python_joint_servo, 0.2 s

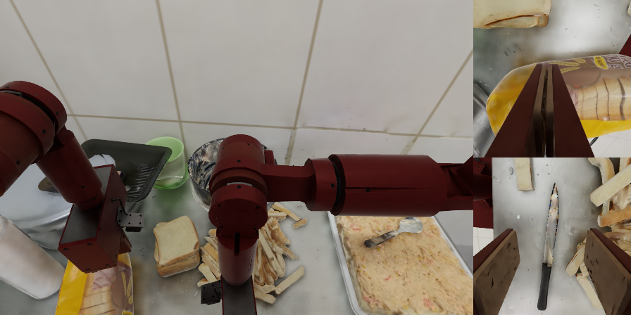R joints 28 107 -2 -71 97 87 -8, 402 -1 101, -1 1 -100, 100 9 -1, 40. L joints -43 72 1 -104 -109 90 -10, 475 206 172, 1 0 -100, -97 -25 -1, 0. Base. Camera 272 -2 569, 75 0 -66, 0 -100 1
right.servo_j([0.493, 1.870, -0.040, -1.237, 1.690, 1.525, -0.133])
right.gripper.move(0.040)
left.servo_j([-0.743, 1.261, 0.025, -1.815, -1.897, 1.570, -0.180])
left.gripper.move(0.000)
base.move(0.000, 0.000, 0.000)

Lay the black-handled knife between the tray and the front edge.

base.move(0.000, -0.009, -0.014)
